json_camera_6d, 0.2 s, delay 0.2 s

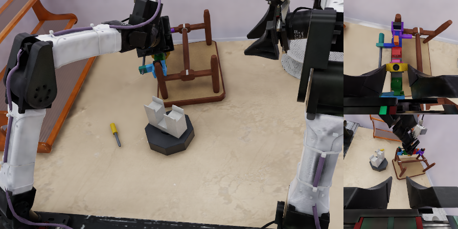R 183 -170 735, -88 -1 47, 24 -88 42, 42. L -40 -210 988, 14 -26 96, 97 -16 -18, 60. Camera 701, -16 -67 -73
{"right": {"position": [0.183, -0.170, 0.735], "rotation": [-0.410, -0.478, -0.777, 0.235, -0.878, 0.416], "gripper": 0.042}, "left": {"position": [-0.040, -0.210, 0.988], "rotation": [-0.198, -0.953, -0.230, 0.970, -0.158, -0.183], "gripper": 0.060}}

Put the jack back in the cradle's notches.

{"right": {"position": [0.183, -0.170, 0.735], "rotation": [-0.410, -0.478, -0.777, 0.235, -0.878, 0.416], "gripper": 0.042}, "left": {"position": [-0.046, -0.228, 0.967], "rotation": [-0.191, -0.956, -0.222, 0.972, -0.153, -0.177], "gripper": 0.045}}
